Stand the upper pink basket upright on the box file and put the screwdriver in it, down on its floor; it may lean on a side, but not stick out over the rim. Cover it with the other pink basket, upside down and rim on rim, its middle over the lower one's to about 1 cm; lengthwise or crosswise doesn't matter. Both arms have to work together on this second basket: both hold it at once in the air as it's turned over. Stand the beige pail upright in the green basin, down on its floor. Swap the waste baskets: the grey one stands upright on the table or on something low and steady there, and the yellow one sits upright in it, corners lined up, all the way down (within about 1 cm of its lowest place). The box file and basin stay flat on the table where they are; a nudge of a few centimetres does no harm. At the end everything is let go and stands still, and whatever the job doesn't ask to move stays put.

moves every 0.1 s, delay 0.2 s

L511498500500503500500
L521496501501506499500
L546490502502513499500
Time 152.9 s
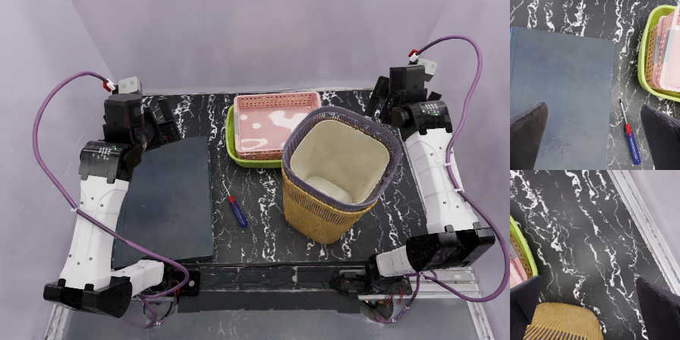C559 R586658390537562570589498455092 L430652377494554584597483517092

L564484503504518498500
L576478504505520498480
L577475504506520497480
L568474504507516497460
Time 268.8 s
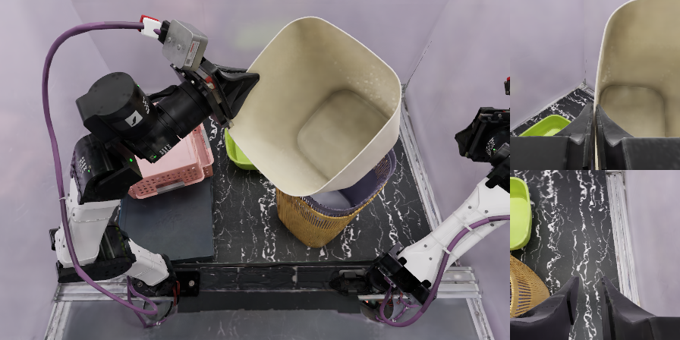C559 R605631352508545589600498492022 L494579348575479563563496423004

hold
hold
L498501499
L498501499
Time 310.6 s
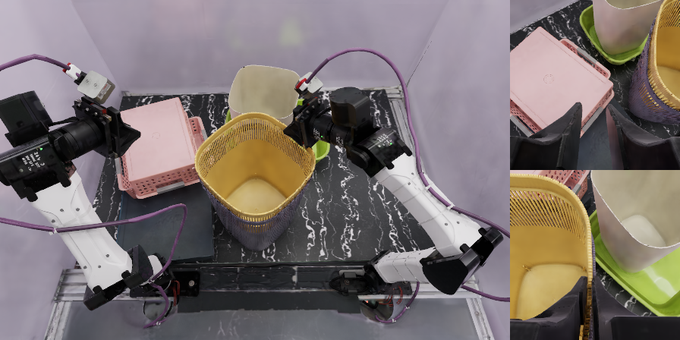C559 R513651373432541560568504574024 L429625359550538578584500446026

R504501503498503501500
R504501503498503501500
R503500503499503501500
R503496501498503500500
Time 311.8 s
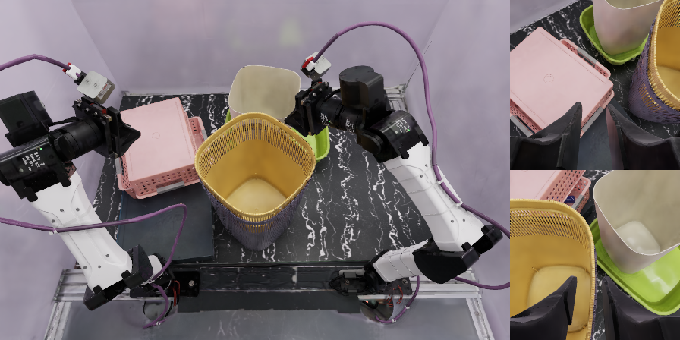C559 R516635374433540562570505572026 L429625359550538578584500446026

R567494522497522499500
R567491521499522500500
R566490520500522500500
R554489516501518501500
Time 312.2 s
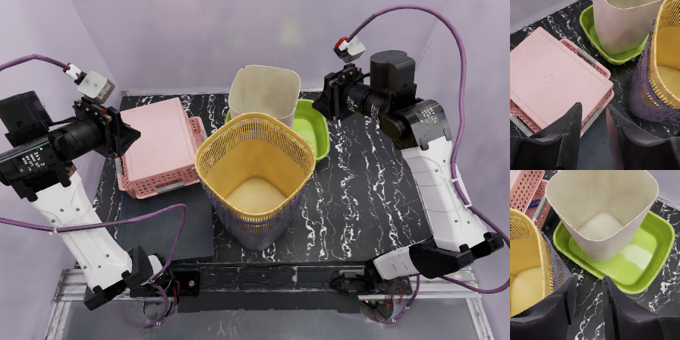C559 R534632381448543574583506556026 L429625359550538578584500446026

R541487512502514501500
R522491507501508501500
R511495504501504500500
R505498504
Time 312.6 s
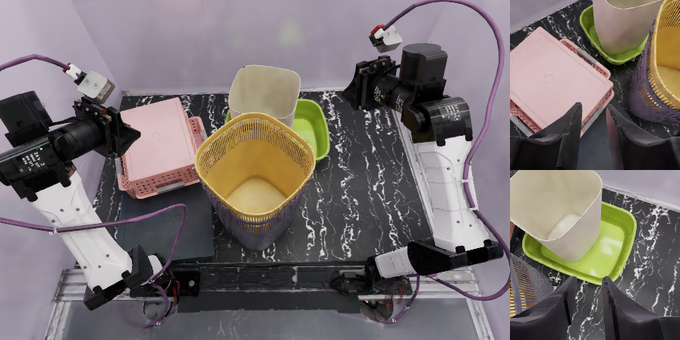C559 R550630385462542582592506540026 L429625359550538578584500446026

R503500504
R503500504
R504500504
R503500504
R503500504
R502499504
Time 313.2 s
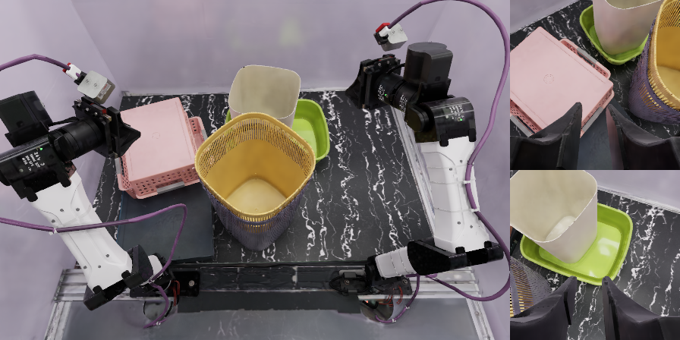C559 R552629385463542583592506539026 L429625359550538578584500446026

R501499503
hold
hold
hold
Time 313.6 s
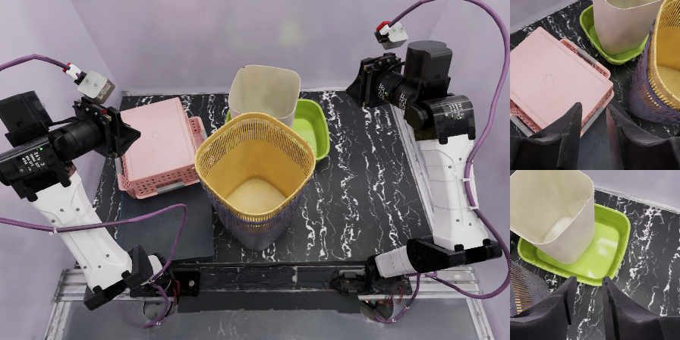C559 R552629387464542583593506537026 L429625359550538578584500446026

hold
hold
hold
hold
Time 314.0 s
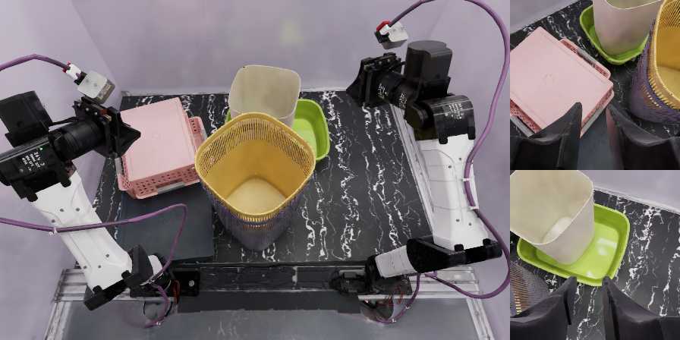C559 R552629387464542583593506537026 L429625359550538578584500446026

hold
hold
hold
hold
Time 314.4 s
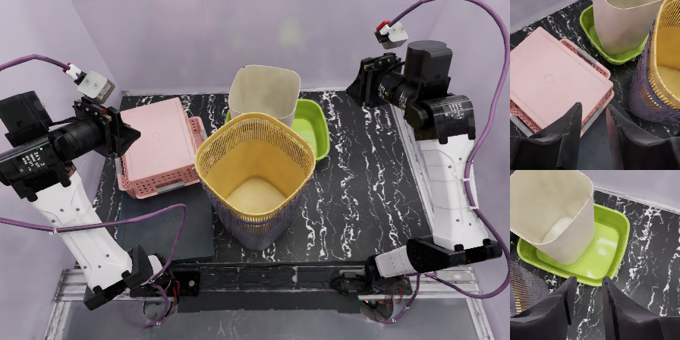C559 R552629387464542583593505537026 L429625359550538578584500446026

hold
hold
hold
hold
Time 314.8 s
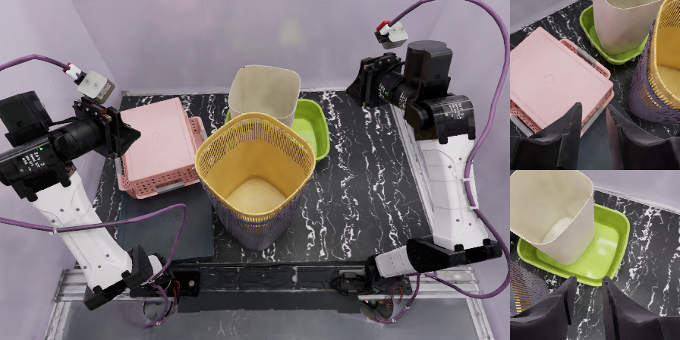C559 R552629387464542583593505537026 L429625359550538578584500446026

done
